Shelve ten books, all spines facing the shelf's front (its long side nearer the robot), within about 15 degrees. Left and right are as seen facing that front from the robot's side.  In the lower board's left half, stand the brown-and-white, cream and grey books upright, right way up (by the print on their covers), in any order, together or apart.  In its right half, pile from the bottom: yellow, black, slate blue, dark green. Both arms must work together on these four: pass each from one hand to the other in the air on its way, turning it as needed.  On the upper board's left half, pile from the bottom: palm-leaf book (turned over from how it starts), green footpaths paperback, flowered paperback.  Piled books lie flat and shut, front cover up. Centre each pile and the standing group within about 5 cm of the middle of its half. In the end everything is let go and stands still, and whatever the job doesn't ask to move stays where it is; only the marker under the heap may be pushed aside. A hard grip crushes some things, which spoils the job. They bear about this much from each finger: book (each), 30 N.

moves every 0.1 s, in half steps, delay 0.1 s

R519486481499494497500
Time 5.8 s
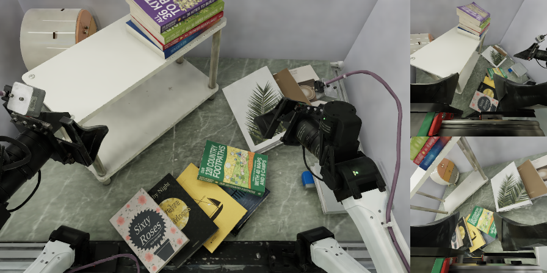C560 R546668360461535585586546521086 L447635336545512588588481457086

R537470464497490493500
R546460453498486492500
R550432454508490491500 L500498500
R544426457514492492500 L500496500502498497500
R544430464514496492500 L501494503
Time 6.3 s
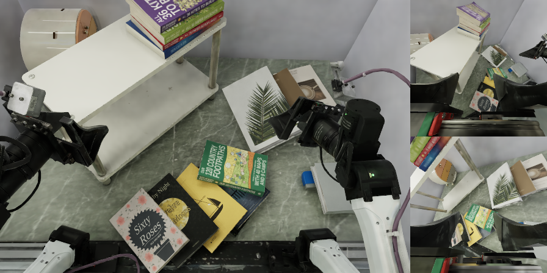C560 R555663356463537585587545519086 L447635336545512588588481457086

R534440476513500494500 L521496523495502490500
R524452484512500496500 L542496543489506484500
R511466490509498496500 L550498552487508483500
R505474492508498495500 L560502563486508482500
R500476493508496495500 L565502562487508483500
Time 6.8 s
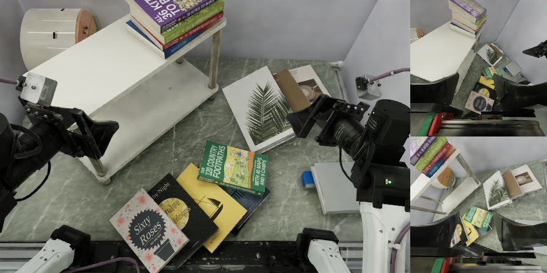C560 R562656353467534588589543517086 L453637340550517585585473455086

R497476493508496495500 L573500557488510481500
R497478493507496497500 L557492545493506484500
R497478493507496497500 L558496543492504483500
R497478493508496498500 L562496541492504483500
R497480493508496498500 L574498544490508482500
